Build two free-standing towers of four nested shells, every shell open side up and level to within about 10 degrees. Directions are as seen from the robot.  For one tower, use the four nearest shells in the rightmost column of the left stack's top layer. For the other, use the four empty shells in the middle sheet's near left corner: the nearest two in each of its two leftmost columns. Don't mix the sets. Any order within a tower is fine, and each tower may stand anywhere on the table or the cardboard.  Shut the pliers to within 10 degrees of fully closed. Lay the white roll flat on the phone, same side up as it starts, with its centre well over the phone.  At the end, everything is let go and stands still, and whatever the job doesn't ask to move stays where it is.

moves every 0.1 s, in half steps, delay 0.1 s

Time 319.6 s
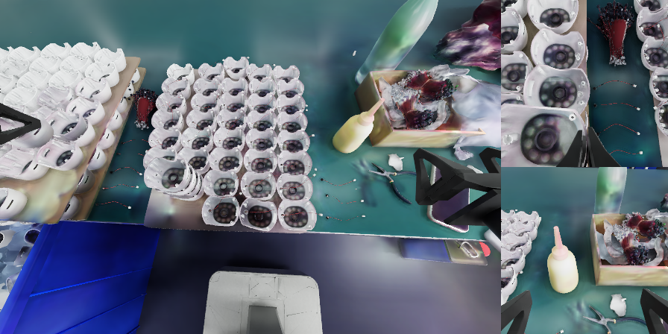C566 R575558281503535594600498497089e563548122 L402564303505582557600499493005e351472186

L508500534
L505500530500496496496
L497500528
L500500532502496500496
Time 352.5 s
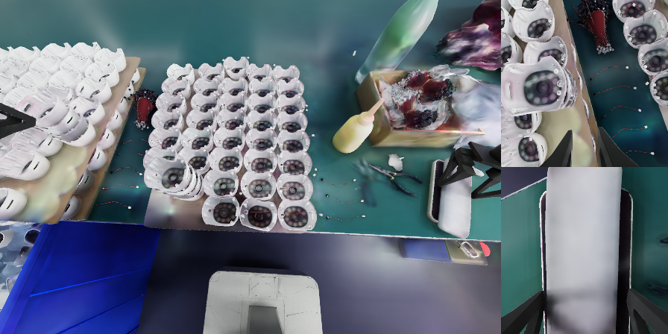C566 R618600278485594469411500545067e649508197 L408557297502585553594517470021e350467187

R506418504
R514428505
R512446505e524454503
R504474502e516470503
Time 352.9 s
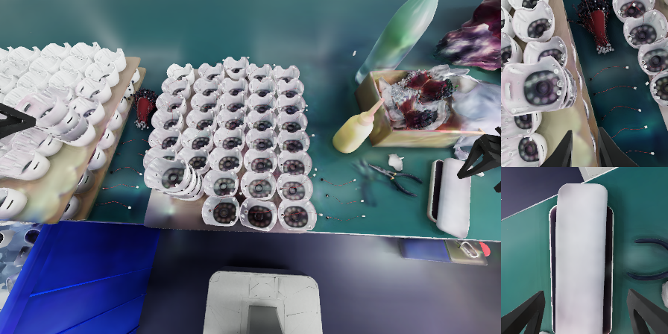C566 R618588278485594469411500545067e653502196 L408557297502585553594517470021e350467187

R504486504
R502490508
hold
hold
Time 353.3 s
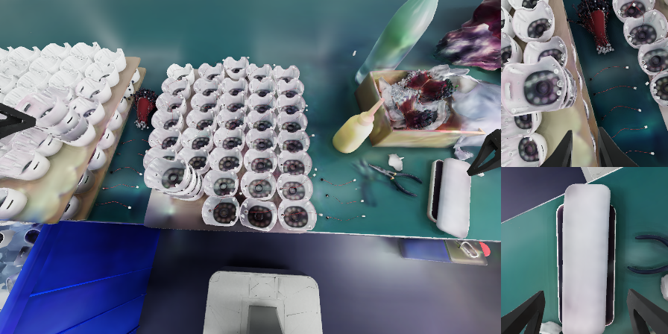C566 R619585278486594469411501545067e655499196 L408557297502585553594517470021e350467187

hold
hold
hold
hold
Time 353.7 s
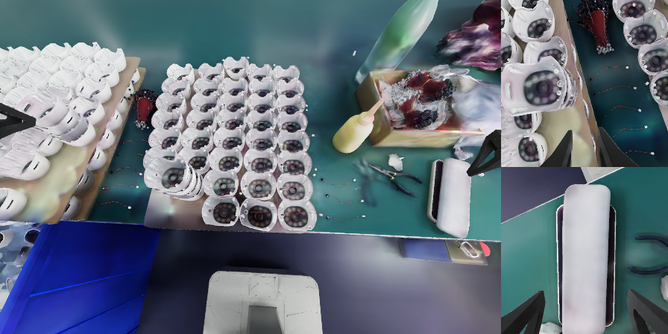C566 R619585278485594469411501545067e655499196 L408557297502585553594517470021e350467187

hold
hold
hold
hold
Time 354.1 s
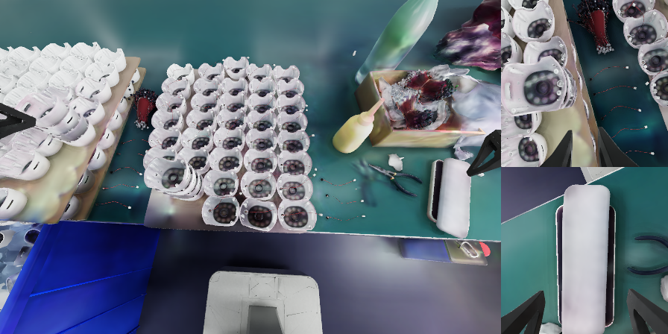C566 R619585278485594469411501545067e655499196 L408557297502585553594517470021e350467187

hold
hold
hold
hold
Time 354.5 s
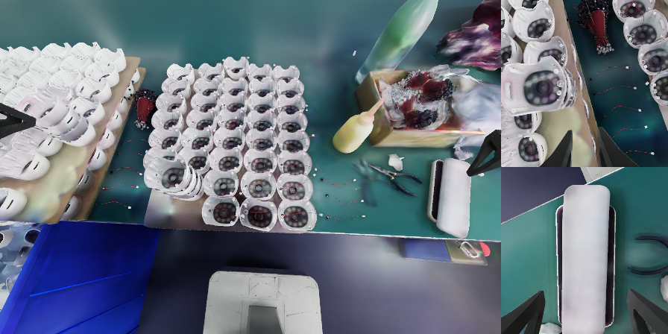C566 R619585278485594469411501545067e655499196 L408557297502585553594517470021e350467187

done
